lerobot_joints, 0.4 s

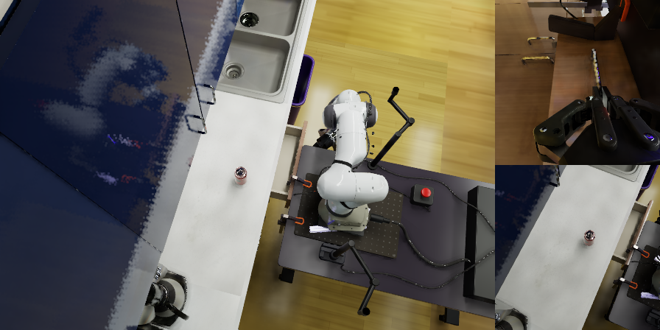R joints -79 84 -12 -83 48 72 -91, 163 -286 -121, 60 80 0, 0 0 100, 9. Camera 271 525 1711, 9 -36 -93, -97 -24 0
{"j1.pos": -78.8, "j2.pos": 83.8, "j3.pos": -12.1, "j4.pos": -83.0, "j5.pos": 48.3, "j6.pos": 72.0, "j7.pos": -90.8, "grip.pos": 10}

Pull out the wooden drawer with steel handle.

{"j1.pos": -79.7, "j2.pos": 84.4, "j3.pos": -13.0, "j4.pos": -81.5, "j5.pos": 48.1, "j6.pos": 71.4, "j7.pos": -89.5, "grip.pos": 55}
